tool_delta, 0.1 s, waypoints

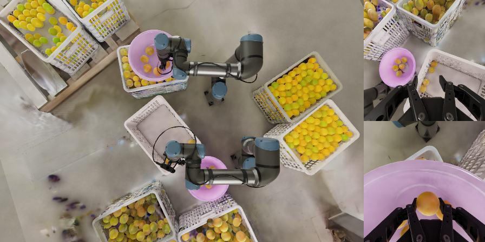R -105 1125 487, 0 100 0, -31 0 -95, 62. L -40 1083 -173, -2 93 -36, -90 13 41, 62. Camera 1473, 1 100 8, 100 -1 0

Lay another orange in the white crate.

R500500500500500500461 L512483530500500500499
